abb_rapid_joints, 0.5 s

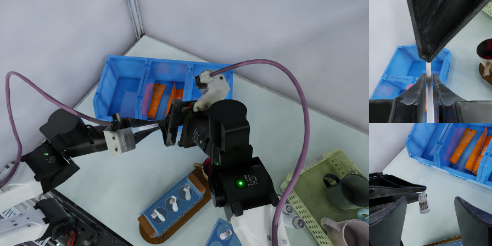R joints 44 108 101 -16 -20 19, 348 125 289, 39 84 -37, 74 -53 -43, 61. L joints -11 58 32 21 32 31, 328 164 259, 72 -69 -5, -63 -62 -47, 6. Camera 149 -28 770, 38 24 -89, 52 -86 -2
T_ROB_R: MoveAbsJ [44.2,108.1,100.8,-16.4,-20.1,19.1], vmax, fine, tool0;
T_ROB_R: g_MoveTo 61.4;
T_ROB_L: MoveAbsJ [-11.5,58.2,32.5,21.0,32.2,31.0], vmax, fine, tool0;
T_ROB_L: g_MoveTo 6.4;

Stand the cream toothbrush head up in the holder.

T_ROB_R: MoveAbsJ [44.1,107.8,100.8,-16.8,-20.1,19.0], vmax, fine, tool0;
T_ROB_R: g_MoveTo 8.3;
T_ROB_L: MoveAbsJ [-11.5,58.2,32.6,20.7,31.8,30.7], vmax, fine, tool0;
T_ROB_L: g_MoveTo 0.0;
